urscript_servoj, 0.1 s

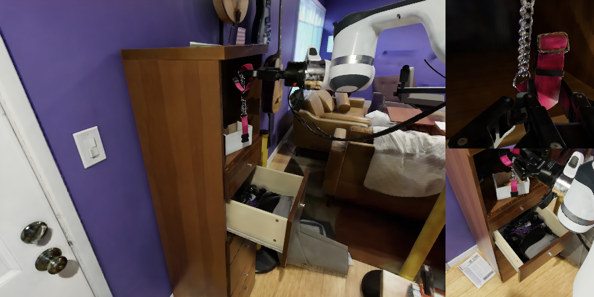R joints -7 -5 -26 -110 103 124 -111, 664 -224 297, 93 37 4, -37 93 2, 28. Camera 321 423 385, 52 -73 -44, -83 -56 -3
servoj([-0.1148, -0.0791, -0.4496, -1.9129, 1.8024, 2.1634, -1.9314])
rq_move(173)

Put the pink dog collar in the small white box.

servoj([-0.1416, 0.1716, -0.4648, -1.6710, 1.9483, 2.0713, -1.9510])
rq_move(255)
